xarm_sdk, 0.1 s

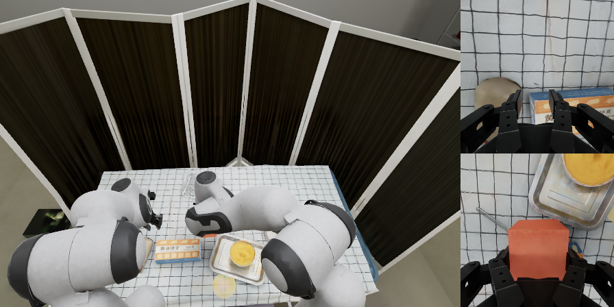R 417 56 146, -1 2 -100, -100 -8 1, 61. L 421 299 117, 3 -14 -99, 5 -99 14, 36. Camera -102 -3 1133, 69 -3 -72, -1 -100 3
right.set_servo_cartesian([416.7, 56.0, 145.9, 179.5, 0.9, -85.6])
right.set_gripper_position(613)
left.set_servo_cartesian([420.6, 299.1, 117.4, 171.9, -1.5, 3.1])
left.set_gripper_position(358)

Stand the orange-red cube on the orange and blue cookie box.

right.set_servo_cartesian([384.1, 130.8, 144.0, 179.9, -0.1, -86.7])
right.set_gripper_position(217)
left.set_servo_cartesian([416.0, 370.0, 199.4, 156.4, -0.4, -1.6])
left.set_gripper_position(354)
